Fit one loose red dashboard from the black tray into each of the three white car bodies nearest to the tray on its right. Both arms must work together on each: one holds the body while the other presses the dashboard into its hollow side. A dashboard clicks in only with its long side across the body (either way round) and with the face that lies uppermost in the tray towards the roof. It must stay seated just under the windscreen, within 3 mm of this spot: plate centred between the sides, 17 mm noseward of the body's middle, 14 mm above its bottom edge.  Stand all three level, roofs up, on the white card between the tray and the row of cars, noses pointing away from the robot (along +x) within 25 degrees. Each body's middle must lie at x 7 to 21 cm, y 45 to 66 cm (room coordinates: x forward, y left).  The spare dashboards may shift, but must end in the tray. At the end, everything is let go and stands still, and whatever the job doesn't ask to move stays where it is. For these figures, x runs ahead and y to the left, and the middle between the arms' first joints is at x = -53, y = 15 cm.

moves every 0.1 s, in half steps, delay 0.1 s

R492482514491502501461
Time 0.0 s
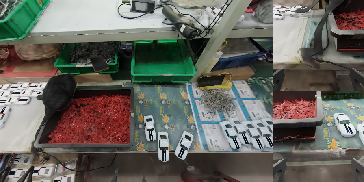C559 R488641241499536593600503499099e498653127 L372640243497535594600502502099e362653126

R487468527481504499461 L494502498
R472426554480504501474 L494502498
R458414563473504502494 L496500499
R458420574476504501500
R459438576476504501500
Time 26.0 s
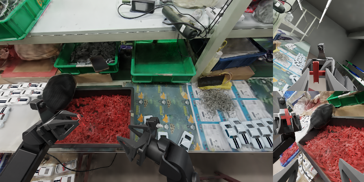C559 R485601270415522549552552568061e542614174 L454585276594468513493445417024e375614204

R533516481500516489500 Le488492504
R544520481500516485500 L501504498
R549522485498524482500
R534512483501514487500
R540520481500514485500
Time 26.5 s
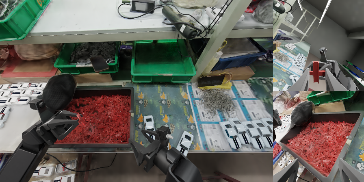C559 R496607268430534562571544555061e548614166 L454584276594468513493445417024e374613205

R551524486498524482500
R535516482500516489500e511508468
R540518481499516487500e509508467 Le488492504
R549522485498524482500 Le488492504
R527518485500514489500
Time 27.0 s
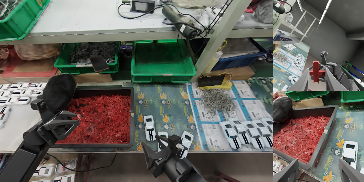C559 R508613265448544573585534540061e552613158 L454585276594467514492444418024e374612205

R534520483499516487500 L499492504
R553522484499524480500 L500494500
R537514482499514487500 L503494499
R532526485499516487500
R539536488498524482500
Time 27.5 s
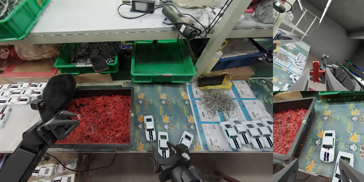C559 R519619262467552579594522524061e555613151 L454585276594468513493444417024e373612205

R533560483495526481500
R522564487497522481500
R499552491498512488500
R486550492496508494500 Le490492505
R483546495497508497500 Le490492505
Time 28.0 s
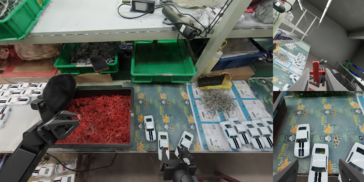C559 R529630260494556583600506503061e554615147 L454585276594467513492444417024e373612205

R483542495497506497500 L497506501
R484538496497504497500 L499502502
R486530497499504497500
R488528497
R488530497498502499500
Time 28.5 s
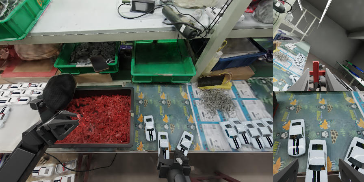C559 R528636260502556583600502497061e552619148 L454585276594468513493444417024e372611206

R490530498496504499500e481524499
R489532496496504500500e480524501
R491530496497504501500
R497520497
R496512499
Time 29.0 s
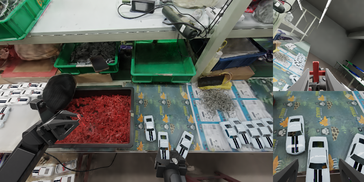C559 R528639260505556583600499494061e549621148 L454584276594468513492445417024e372610206

R494512500
R494512500
R494510498
R496506499
hold
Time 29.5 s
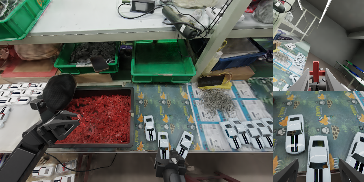C559 R527640260505557582600500494061e549622148 L454585276594468513493445417024e372610206

hold
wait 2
R501514498500500500510
R501526496500502500510
R500544494497502501506
R498548495
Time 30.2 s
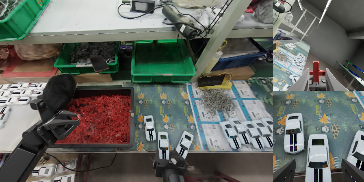C559 R527643260506556583600500493070e548623147 L454585276594468513492445417024e372610206

R501544496
R503526497
R503520497
R500518500
R499522497
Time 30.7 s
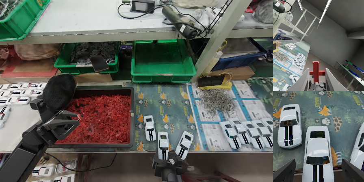C559 R527650259506556582600500492070e547625146 L454585276594468513492445417024e372610206

R499522497
R501518498
R503518499
R501518498
R501516498
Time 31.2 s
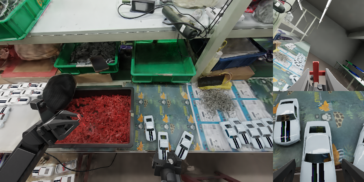C559 R528654259506556582600500492070e546626146 L454585276594468513492445417024e372610206

R498510499
hold
hold
hold
hold
R500500500500500500468
